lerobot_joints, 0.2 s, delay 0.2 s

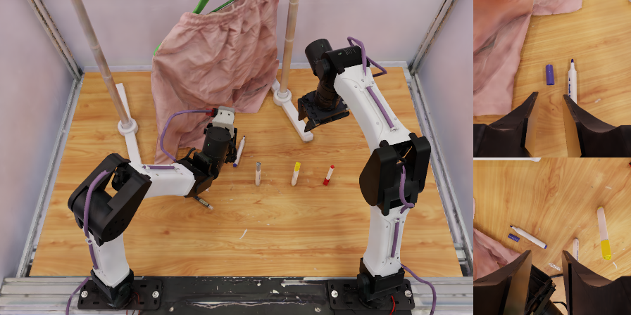R joints 16 115 116 -80 4 85, 396 -167 179, 18 -2 -98, -92 -35 -16, 34. L joints -40 106 52 28 -24 -11, 406 47 78, 89 -21 -41, -23 -97 0, 27. Camera -171 -9 979, 50 3 -86, 0 -100 -3
{"right_j1.pos": 16.1, "right_j2.pos": 115.5, "right_j3.pos": 115.5, "right_j4.pos": -79.9, "right_j5.pos": 4.4, "right_j6.pos": 85.4, "right_grip.pos": 39, "left_j1.pos": -39.6, "left_j2.pos": 106.2, "left_j3.pos": 51.7, "left_j4.pos": 28.3, "left_j5.pos": -24.1, "left_j6.pos": -11.2, "left_grip.pos": 31}

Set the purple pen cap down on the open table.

{"right_j1.pos": 16.1, "right_j2.pos": 115.5, "right_j3.pos": 115.5, "right_j4.pos": -79.9, "right_j5.pos": 4.4, "right_j6.pos": 85.4, "right_grip.pos": 39, "left_j1.pos": -37.9, "left_j2.pos": 111.5, "left_j3.pos": 59.2, "left_j4.pos": 22.4, "left_j5.pos": -22.7, "left_j6.pos": -13.8, "left_grip.pos": 30}
